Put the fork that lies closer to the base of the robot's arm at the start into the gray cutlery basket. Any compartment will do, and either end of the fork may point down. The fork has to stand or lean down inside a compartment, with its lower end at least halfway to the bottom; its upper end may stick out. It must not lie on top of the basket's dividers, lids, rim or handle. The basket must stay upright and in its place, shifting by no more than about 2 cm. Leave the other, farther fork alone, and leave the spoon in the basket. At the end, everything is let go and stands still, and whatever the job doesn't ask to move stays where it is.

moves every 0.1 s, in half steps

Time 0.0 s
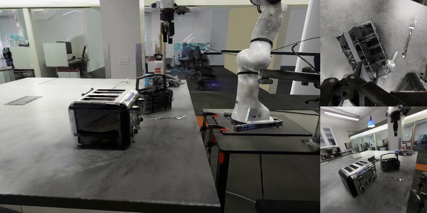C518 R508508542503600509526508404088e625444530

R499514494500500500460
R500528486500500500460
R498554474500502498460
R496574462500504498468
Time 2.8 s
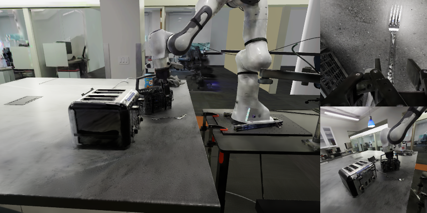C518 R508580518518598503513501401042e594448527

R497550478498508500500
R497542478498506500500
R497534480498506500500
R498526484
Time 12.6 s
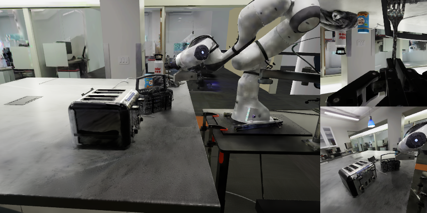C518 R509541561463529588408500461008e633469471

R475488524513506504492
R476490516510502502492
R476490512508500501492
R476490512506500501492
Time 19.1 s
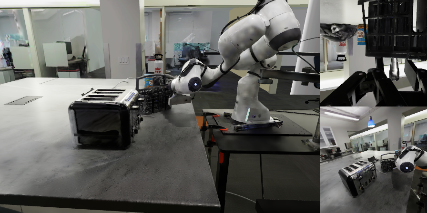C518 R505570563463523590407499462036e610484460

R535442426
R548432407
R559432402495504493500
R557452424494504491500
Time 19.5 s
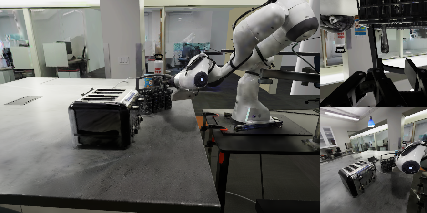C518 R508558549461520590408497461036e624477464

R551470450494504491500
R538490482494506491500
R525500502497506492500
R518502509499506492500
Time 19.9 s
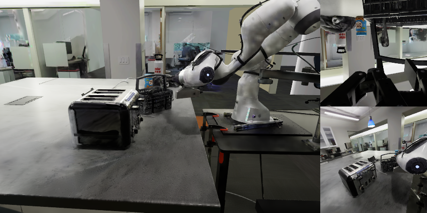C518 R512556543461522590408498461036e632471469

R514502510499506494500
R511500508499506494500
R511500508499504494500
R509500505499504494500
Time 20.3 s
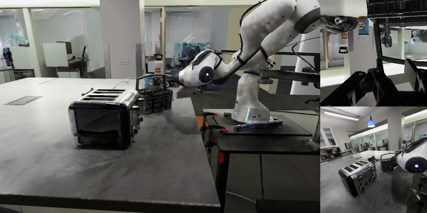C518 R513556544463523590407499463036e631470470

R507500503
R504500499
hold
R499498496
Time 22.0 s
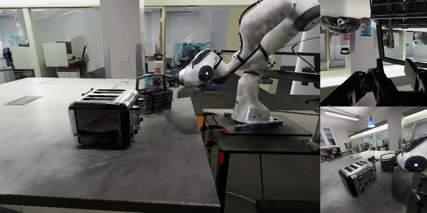C518 R514556544465524590407501463036e631469472

hold
hold
hold
hold
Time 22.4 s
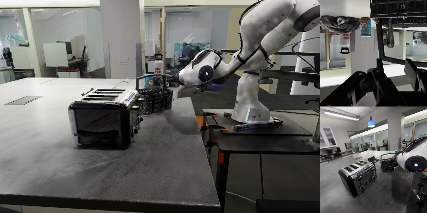C518 R514556544465524591407501463036e631469471

done
